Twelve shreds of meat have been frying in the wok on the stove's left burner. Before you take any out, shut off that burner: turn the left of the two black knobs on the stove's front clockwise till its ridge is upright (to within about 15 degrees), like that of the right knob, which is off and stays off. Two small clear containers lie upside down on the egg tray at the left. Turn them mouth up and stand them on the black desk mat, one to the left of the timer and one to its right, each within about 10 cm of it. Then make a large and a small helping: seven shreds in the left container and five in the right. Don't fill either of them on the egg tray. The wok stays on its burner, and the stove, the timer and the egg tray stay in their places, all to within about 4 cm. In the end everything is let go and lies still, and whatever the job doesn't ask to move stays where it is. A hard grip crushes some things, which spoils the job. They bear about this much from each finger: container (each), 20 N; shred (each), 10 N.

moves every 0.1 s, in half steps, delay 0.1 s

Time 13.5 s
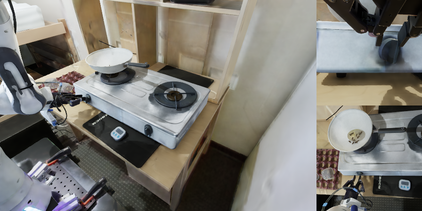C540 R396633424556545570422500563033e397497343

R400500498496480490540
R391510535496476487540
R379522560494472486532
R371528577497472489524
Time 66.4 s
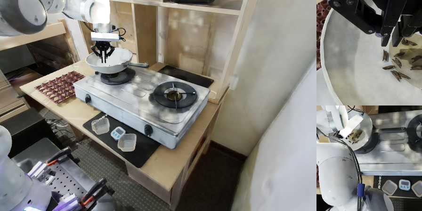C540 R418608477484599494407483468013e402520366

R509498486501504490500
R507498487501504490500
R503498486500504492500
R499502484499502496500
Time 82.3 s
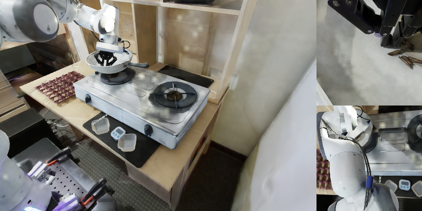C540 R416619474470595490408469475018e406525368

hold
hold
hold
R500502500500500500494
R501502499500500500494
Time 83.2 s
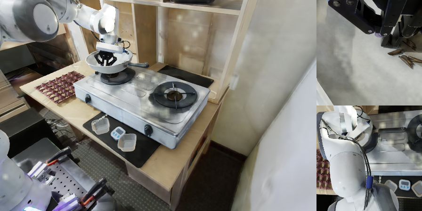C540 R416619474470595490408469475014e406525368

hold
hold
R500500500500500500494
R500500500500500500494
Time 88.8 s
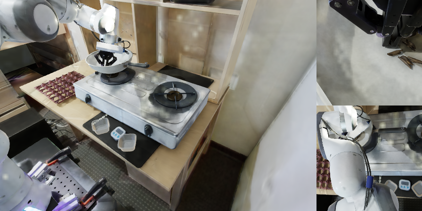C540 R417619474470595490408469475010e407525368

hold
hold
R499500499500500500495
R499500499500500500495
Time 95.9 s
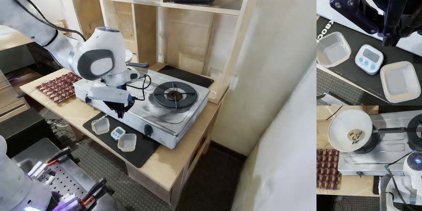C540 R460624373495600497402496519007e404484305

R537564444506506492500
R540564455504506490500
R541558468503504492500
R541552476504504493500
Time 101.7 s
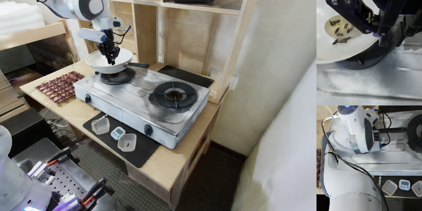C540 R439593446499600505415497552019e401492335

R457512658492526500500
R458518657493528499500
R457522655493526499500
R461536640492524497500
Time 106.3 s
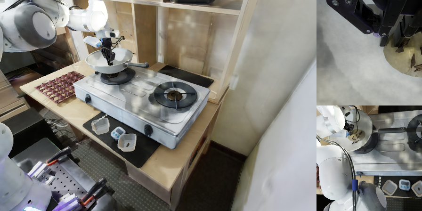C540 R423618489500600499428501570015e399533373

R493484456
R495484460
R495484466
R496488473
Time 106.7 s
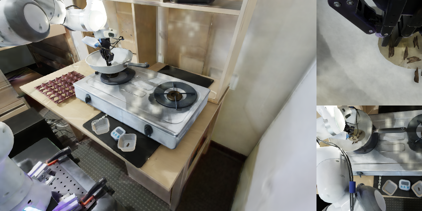C540 R422617485501600498429502570012e397528371

R494490480
R496492484
R496494487
R496494490
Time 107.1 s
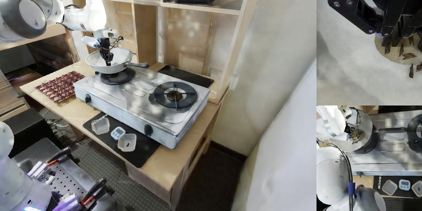C540 R422617484500600499429501570012e397525369

R497496489
R497500489
R499504490
R500506494
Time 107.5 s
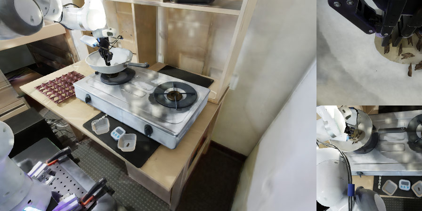C540 R422615483500600500429500571012e397523368

R501506499
hold
R500500503
R500500506
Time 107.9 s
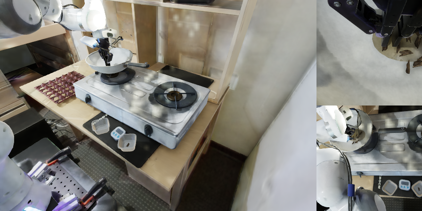C540 R422616482500600500429501571012e397522368

R500500506
R500500506
R500500506
R500500506
R500500506
R500500506
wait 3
R500504500
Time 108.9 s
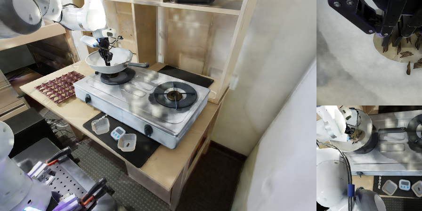C540 R422616483500600500429500571012e397522368

R500504500
hold
hold
hold
hold
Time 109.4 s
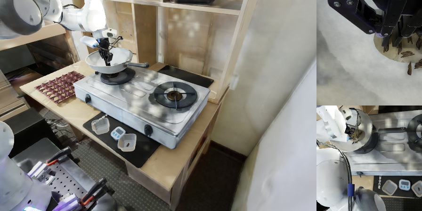C540 R422616483500600500429500571012e397523368

hold
R499504499499502501500
R499512499
R499514499499504501500
R499518499500506503500
R497520500500508503500
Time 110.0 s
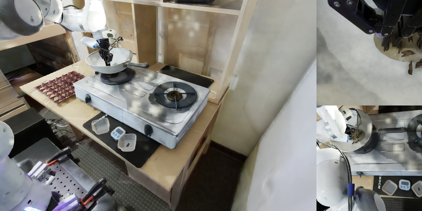C540 R422617483501600499429501571012e397523368

R497518503501508501500
R496518504503508503500
R496520504503508503500
R496524504503508503500
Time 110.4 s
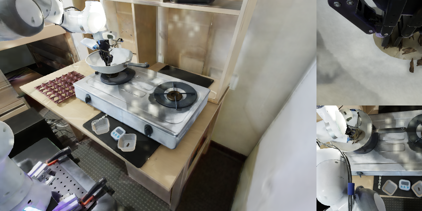C540 R422619482501600499430501572012e397524369

R496524504503508503500
R500500500500500500500
hold
hold
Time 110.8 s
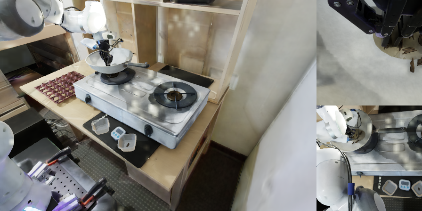C540 R422619482501600499431501573012e397524369

hold
R500482500
R500464500
R499450499
R501440496
R503442492
R503446489
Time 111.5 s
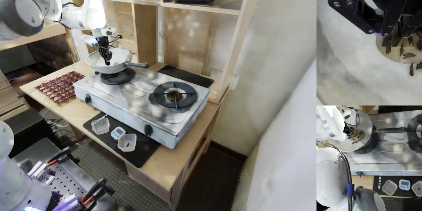C540 R421614484501600499431501572012e397524368

R503458486499502501500
R503468486
R503478486
R503486486
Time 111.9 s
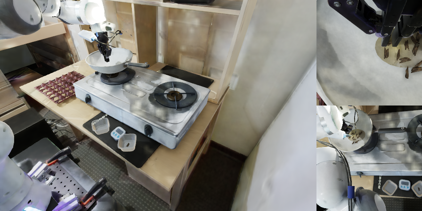C540 R421609484501600500431501572012e397522368

R503488486
R503488486
R503488486
R501490487
R499492490
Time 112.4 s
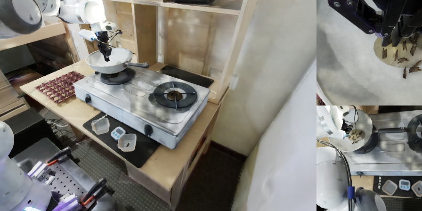C540 R422608483501600499431501572012e397522367

R497496492
R499500493
R497504494
R497504497
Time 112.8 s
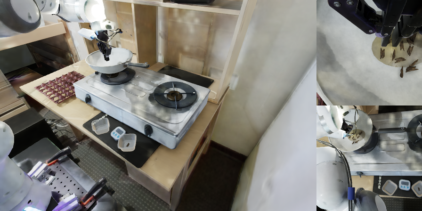C540 R422607482500600499431501573012e397521367

R497502500
R497502503
R497500506
R497500506
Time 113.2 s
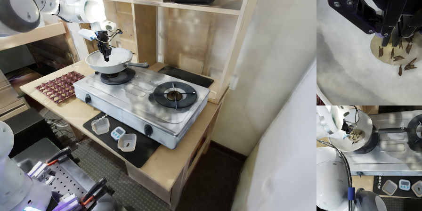C540 R422607482500600498431501573012e397521367

R497500506
R497500506
R497500506
R497500506
R499500504
R501500504
R500500503
hold
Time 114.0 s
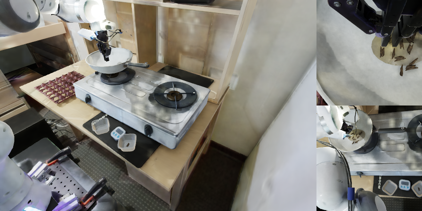C540 R421607482500600499431501573012e397521367

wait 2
R499510504501512501506
R496520507501526501506
R496536507501528501500
R499548507501524501500
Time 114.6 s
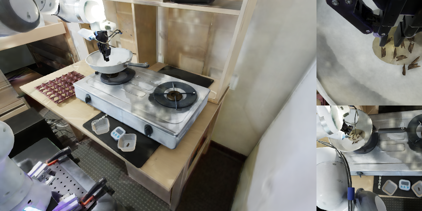C540 R421607483499600500437500577018e397521367

R500552506501514499500
R503552506500508497500
R503540506
R503530506
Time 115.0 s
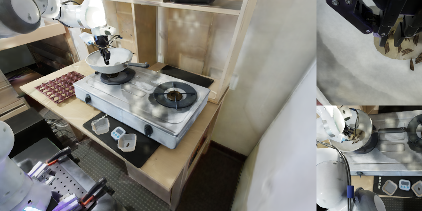C540 R420613483499600500443499582018e396522367

R504518504
R504512504
R504510504
R504510504
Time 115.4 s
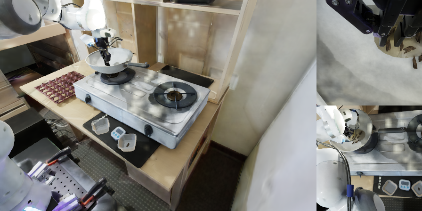C540 R420615483499600500443500582018e396523368

R504510504
R504510504
R504508504
R501506504
R501504504
R501500504
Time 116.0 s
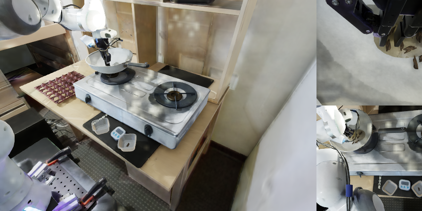C540 R421617483500600500444500583018e396523368

R501498504
R501496504
R500498503
hold
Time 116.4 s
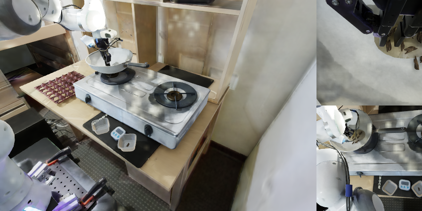C540 R421617483500600500444500583018e395523368

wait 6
R501504499
R500510497
R501514499
R501518499
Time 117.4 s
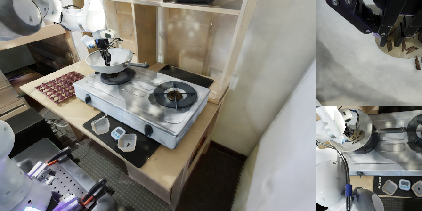C540 R421617483500600500443500582018e395524369

R500520500
R501518501
R503518503
R501518504501500501500
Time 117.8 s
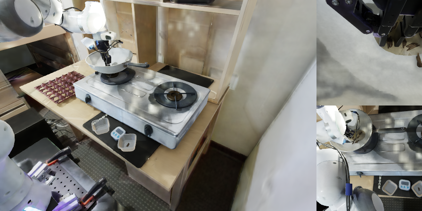C540 R421620483500600499444501583018e395525369

R501518504
R501516504501500501494
R501516504501500501494
R503516503
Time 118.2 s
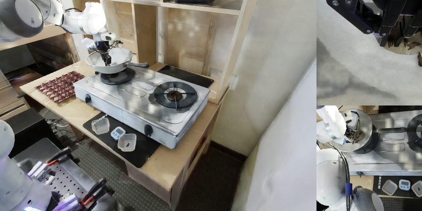C540 R420620483500600499444501583015e395525369

R504516501
R504516501
R500500500
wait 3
R500500500500500500495
R500500500500500500495
hold
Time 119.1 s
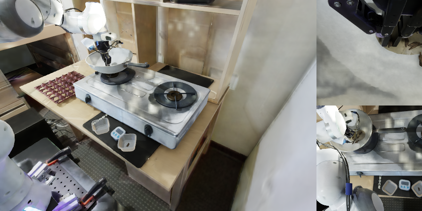C540 R420620483500600499444500583009e395525369

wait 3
R500476500
R500454500
R500422500
R500396494
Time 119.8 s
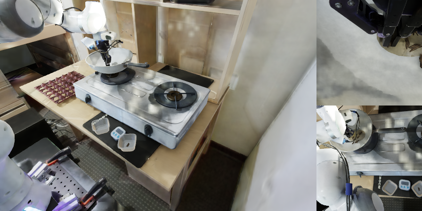C540 R420618484500600500444500583008e396525369

R499384487
R501382484
R502400482
R504418482
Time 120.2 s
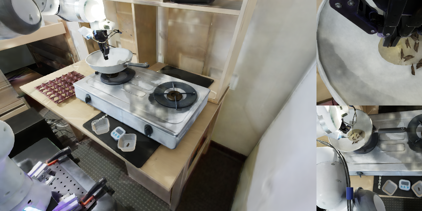C540 R420604486498600501443498582008e396522368

R504444482496502496500
R506460483496502496500
R507474482496502496500
R506480480493502496500
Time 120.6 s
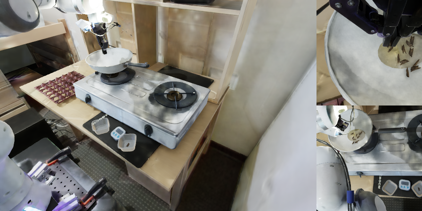C540 R420597486498600502443497582008e397521367

R506484480493502496500
R507484482493502496500
R507484484496502496500
R507486484496502496500
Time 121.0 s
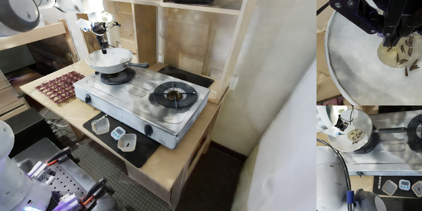C540 R420597485498600501443498582008e397521367

R506486486496502496500
R503488489
R499492493
R499496496
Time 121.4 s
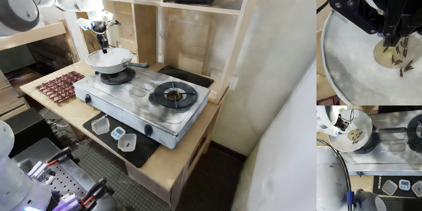C540 R421595484499600500443500582008e397520366

hold
R496502499
R496504499
R499504499
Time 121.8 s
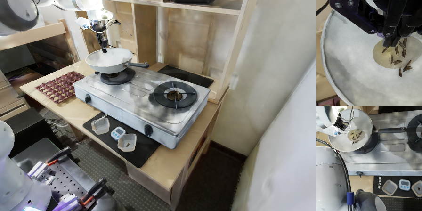C540 R421594484500600499444500583008e397520366

R500504497
R501504499
hold
hold
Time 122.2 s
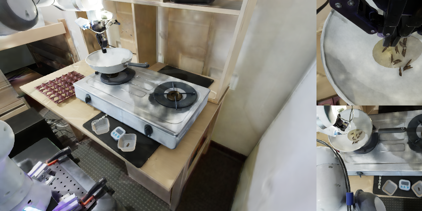C540 R420595483500600499444501583008e396520366

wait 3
R516496476501498501500
R533492451501494501500
R554486413503488500500
R567482383503482500500
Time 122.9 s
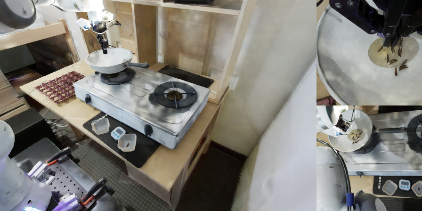C540 R423595480500600498444501583008e397517364

R566482356503476503500
R559484340503474503500
R552494333504472504500
R545500332504470504500
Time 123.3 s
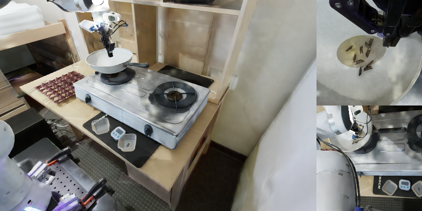C540 R435593463501600498437503578008e398504352

R539514335506470503500
R536522338506472503500
R536534343507476501500
R536540346507478501500
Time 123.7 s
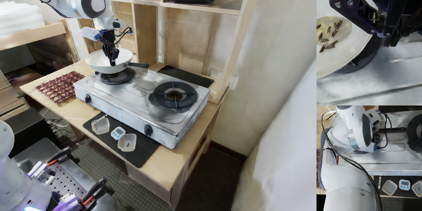C540 R443595439500600497429503570008e399492335

R536544352507480501500
R537546356507480501500
R539546360508482500500
R540546362508482500500
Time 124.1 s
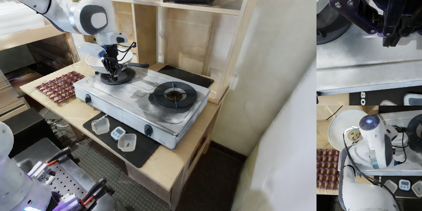C540 R449604416499600496424502564008e401487321

R542544363510482499500
R543544364510482499500
R544542366510484499500
R546542367510484499500
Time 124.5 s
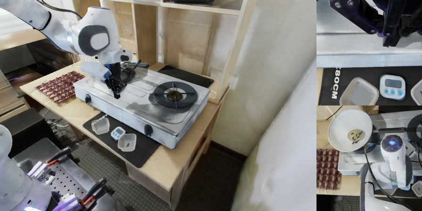C540 R454613393499600496419502559008e403484309

R546548376510484499500
R547552383510484499500
R543560401508484497500
R543564415507484496500
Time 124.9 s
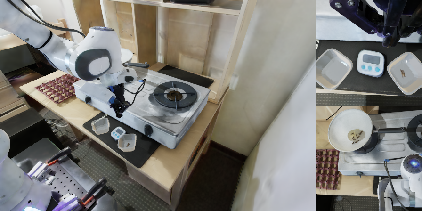C540 R459623373498600497416500554008e405484302

R541564437506484494500
R543564449506486494500
R545558463503488494500
R545552472503490494500
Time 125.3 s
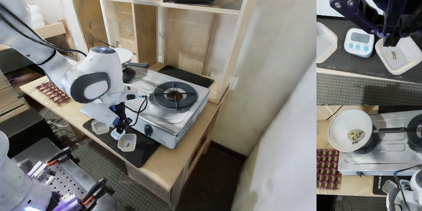C540 R460633361497600499412498548008e406484302

R544540485501494493500
R542530492501496493500
R540516500501496493500
R537506506503498494500
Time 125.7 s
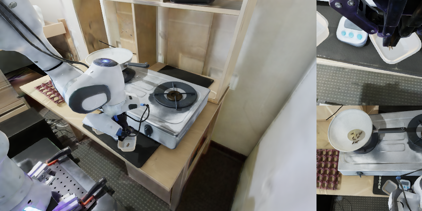C540 R461639357497600499411498545008e408485308

R535500510503498494500
R534498511503500494500
R532496513503500494500
R532496513503500494500
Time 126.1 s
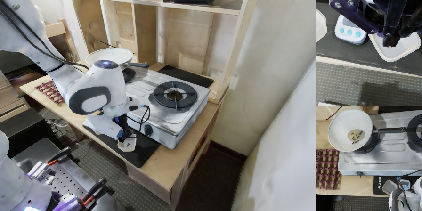C540 R462640357497600499411498545008e408485310

R530498510
R524500507
R517502503
R508502500
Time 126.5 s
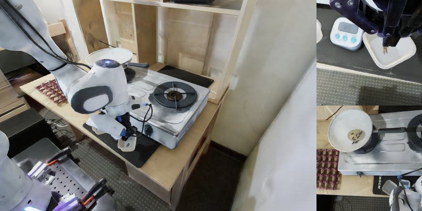C540 R465639358499600500411499545008e409485311

hold
hold
R496498501
R496498501
